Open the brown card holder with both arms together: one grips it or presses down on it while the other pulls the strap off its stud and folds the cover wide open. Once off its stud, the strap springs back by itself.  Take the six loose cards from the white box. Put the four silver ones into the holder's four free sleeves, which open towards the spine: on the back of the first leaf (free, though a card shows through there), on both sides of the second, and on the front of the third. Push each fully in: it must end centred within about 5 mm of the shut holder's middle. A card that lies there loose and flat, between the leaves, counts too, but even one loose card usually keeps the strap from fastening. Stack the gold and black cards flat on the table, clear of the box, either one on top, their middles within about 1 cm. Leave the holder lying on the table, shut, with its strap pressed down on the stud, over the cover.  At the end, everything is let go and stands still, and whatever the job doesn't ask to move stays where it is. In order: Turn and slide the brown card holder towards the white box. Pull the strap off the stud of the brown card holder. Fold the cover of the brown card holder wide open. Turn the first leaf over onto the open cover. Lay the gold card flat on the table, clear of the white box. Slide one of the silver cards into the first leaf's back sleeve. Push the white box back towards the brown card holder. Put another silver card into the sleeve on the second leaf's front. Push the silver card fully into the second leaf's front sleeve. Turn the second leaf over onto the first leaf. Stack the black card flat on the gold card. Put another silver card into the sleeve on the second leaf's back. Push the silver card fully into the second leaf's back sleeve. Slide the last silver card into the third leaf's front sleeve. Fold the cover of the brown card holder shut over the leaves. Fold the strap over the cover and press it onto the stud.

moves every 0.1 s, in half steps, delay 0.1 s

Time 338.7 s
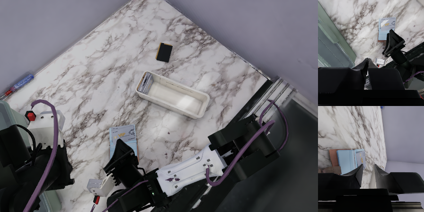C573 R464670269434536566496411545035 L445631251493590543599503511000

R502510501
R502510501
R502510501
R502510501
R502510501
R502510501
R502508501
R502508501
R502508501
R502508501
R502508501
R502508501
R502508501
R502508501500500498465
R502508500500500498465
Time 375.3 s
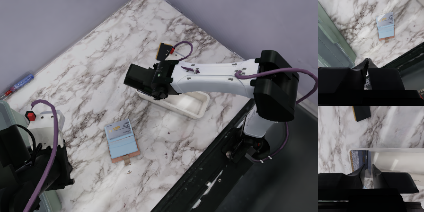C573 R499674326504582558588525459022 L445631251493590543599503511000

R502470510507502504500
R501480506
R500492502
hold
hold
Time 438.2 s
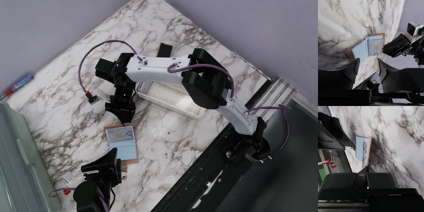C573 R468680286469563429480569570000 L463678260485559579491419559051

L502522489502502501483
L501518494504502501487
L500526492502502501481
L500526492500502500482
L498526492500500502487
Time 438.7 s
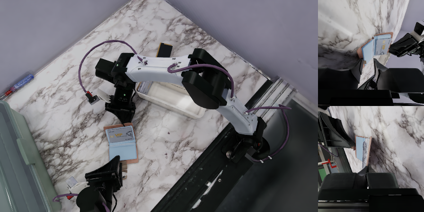C573 R468680286469563429480569570000 L464682257486559579492419559023

L499522494
L499520494500500500483
L499520494500500500484
L498522492500500500491
L500524490
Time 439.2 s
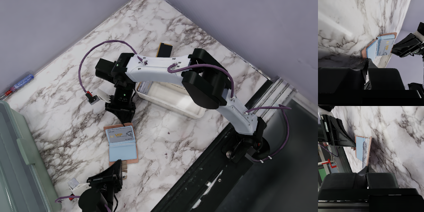C573 R468680286469563429480569570000 L464685256486559580492419558000

L498518492
L499510496
L498504500
L500506498
L499508496
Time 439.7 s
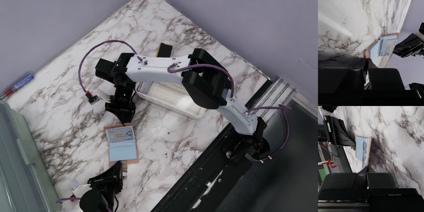C573 R468680286469563429480569570000 L464687256486558580492419558000

L499510496
L499510496
L499508496
L501504498
L501504498
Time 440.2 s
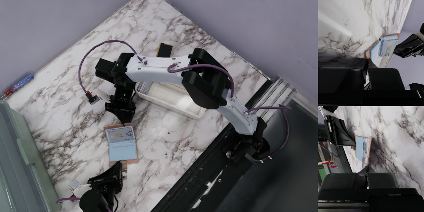C573 R468680286469563429480569570000 L464687256486558580492419558000

L501504498
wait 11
R501494494498512500490
R503490485498522500500
R505482480499530502500
R491450482502534510500
R464422478507528521500
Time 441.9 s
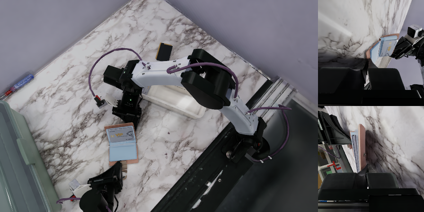C573 R474686283468563430494573568000 L464687255486558580492419558000

R449416467506520523500
R449430453503512520500
R459446440500510516500
R472464435497510513500
R478470433497510515500
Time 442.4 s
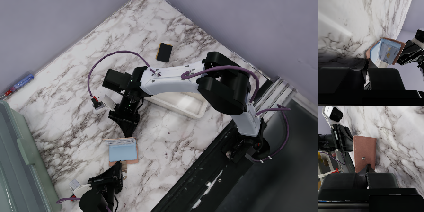C573 R470680274459561432496573568000 L464687256486558580492419558000

R480476441498510517500 L503482485
R481482447500508518500 L504464472
R487492462502506518500 L506446455500500500517
R489494480504506517500 L507436451502500501517
R488488495507506519500 L504442458502500501516
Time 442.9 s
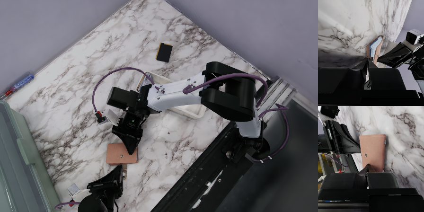C573 R472684263458558430498576565000 L465683251486559580492419558008

R486486503509506518500 L509466459498502500519
R489492505510504516500 L512486458495504497518
R491496506509504512500 L513498460495506497513
R493500506509504510500 L513494468500506498500
R494500508508504508500 L508488484504506499500
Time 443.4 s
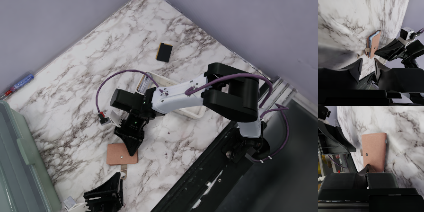C573 R473684263454556431495576564000 L466678243486560579493420560034

R494502508510504508500 L508488492506504501506
R494504508510504506500 L507490496506502501506
R494508508512504505500 L508492498509502502505
R494510508512504505500 L508490500511502502500
R494510508511504503500 L505486505511500502500
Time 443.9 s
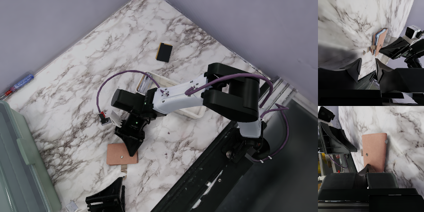C573 R473684262453554430494577564000 L468681238488563577492422563039

R494510510511504503500 L503478512513500503500
R494510510511504503500 L500468518515500504500
R494510510511504503500 L498466519517500504500
R494510510511504503500 L496466519517500502500
R494510510511504503500 L496468519515498503500
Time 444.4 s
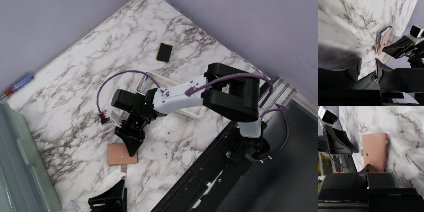C573 R473684262453554430493577563000 L469683237489564576493423564039

R494510510511504502500 L495466520515498503500
R494510510511504502500 L494468518515498503500
R494510510511504502500 L496474515513498503500
R494510508511504502500 L497482511508498500500
R494510510511504502500 L498492507
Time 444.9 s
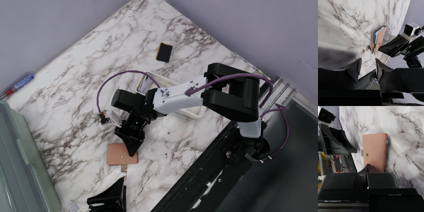C573 R473684262453553430493577563000 L469679239488559580494419559039

R494510510511504502500
R494510510511504502500
R494510510511504502500
R494510510511504502500
R494510510511504502500 L497506505498504500500
R494510510511504502500 L496510507496506501500
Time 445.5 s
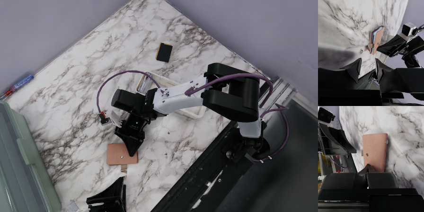C573 R473684262453553430493577563000 L469679239488558580493419558039

R494510510511504502500 L495510512499508502500
R494510510511504502500 L494502516501510504500
R494510510511504502500 L493490522507512504500
R494510510511504502500 L495492522507512504500
R494510510511504502500 L498494519507510504500
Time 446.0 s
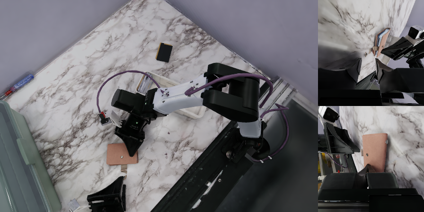C573 R473684262453553430493577563000 L468683240490562578493422562039

R494510510511504502500 L502498516507508504500
R494510510511504502500 L500500500500500500500
R494510510511504502500 L500500500500500500500
R494510510511504502500
R494510510511504502500
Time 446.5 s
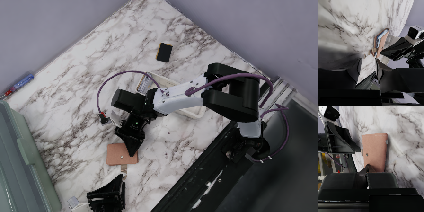C573 R473684262453553430493577563000 L467684241491561579494421561039

R494510510511504502500 L501502498
R494508508511504502500 L502502516500504500500
R494508508511504502500 L502502534502508501500
R494508510511504502500 L499500546504506501500
R494508510511504502500 L499496548503506503500
R494508510511504502500 L503484530
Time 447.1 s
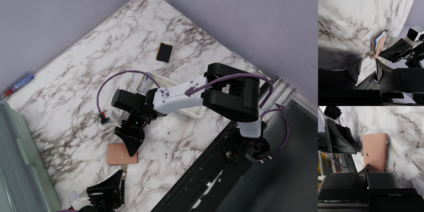C573 R473684262453554430493577564000 L467684246492560579494420560039

R496508507509504502500 L502474516
R496510507509504502500 L499464515
R496510507509504502500 L496456517
R496508507508504500500 L496458528494500501500
R496508507508504500500 L497466530486500501500
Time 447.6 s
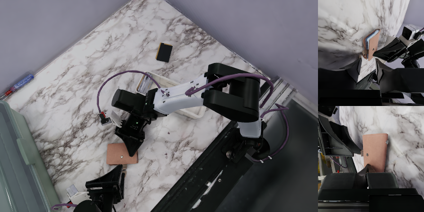C573 R473684262453553430492577564000 L467679250493559580496419559040

R496508507508504500500 L497484532477500499488
R496508507508504500500 L497502532473500498488
R496508507508504500500 L499522529467498498491
R498508507508504498500 L500534525463498499500
R498508507508502498500 L499530515469498499500
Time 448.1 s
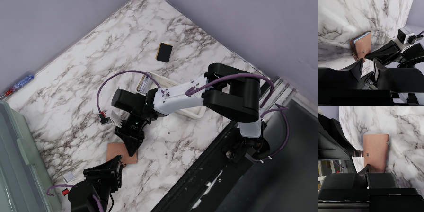C573 R472684263452554431492576564000 L467675258494567574496426567029

R498508507508502500500 L498530509471498499500
R498508507508502498500 L499530502475498498500
R498508507508502498500 L499532502475498500500
R498508507508502500500 L498532500475498500500
R498508507508502500500 L500530498478498501500
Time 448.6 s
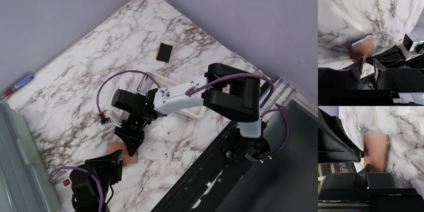C573 R472684263452554431492576564000 L466678262495575566495434575029

R498508507508502498500 L499530496482498500500
R498508507508502498500 L501530494486498501500
R498508507508502498500 L499522494492498500500
R498508507508502500500 L500514498494498501500
R498508507508502500500 L500510498
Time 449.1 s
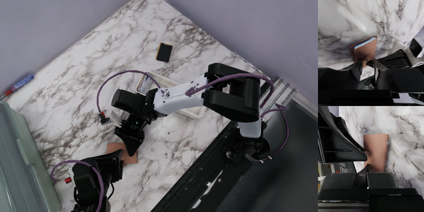C573 R472684263452554431492576564000 L466681262495579561495439579029

R498508507508502498500 L500510498
R498508507508502498500 L500510498
R498508507508502498500 L500510498
R498508507508502500500 L500510498
R498508507508502498500 L499510496
R498508507508502498500 L499510494
R498508507508502498500 L501510494
R498508507508502500500 L501510494
R498508507508502498500 L501514494
R498508507508502498500 L500516492
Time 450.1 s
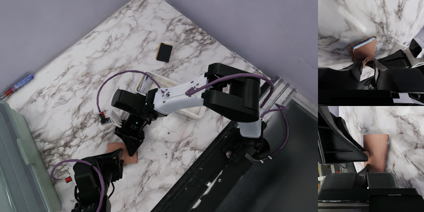C573 R472684263452554431492576564000 L466681263494579560495439579029

R498508507508502498500 L500516492
R498508507508502500500 L500516492
R498508507508502498500 L500516492
R498508507508502498500 L500516492
R498508507508502498500 L500516492
R498508507508502500500 L500516492
R498508507508502500500 L500516492
R498508507508502498500 L500516492
R498508507508502498500 L500500492
R498508507508502500500 L500482490
R498508507508502500500 L501446479
R498508507508502498500 L503412468
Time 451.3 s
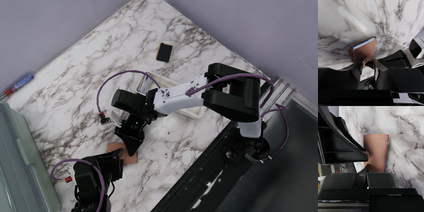C573 R472684263452554431492576564000 L466681262494581558494441581028

R498508507508502498500 L504380456
R498508507508502498500 L505362452
R498508507508502500500 L504368441
R498508507508502500500 L508386430
R498508507508502498500 L506428441495504497500
